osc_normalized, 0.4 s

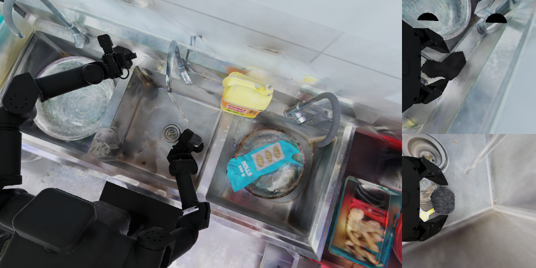R 436 -208 -232, 49 -19 -85, -25 -97 7, 96. L 685 264 15, 43 29 -86, 57 -82 0, 85. Camera 318 -288 1087, 12 4 -99, 34 -94 0

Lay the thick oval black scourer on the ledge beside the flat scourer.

[0.003, 0.002, -0.055, 0.000, 0.000, 0.000, -0.78, 0.000, 0.000, 0.000, 0.000, 0.000, 0.000, -0.58]
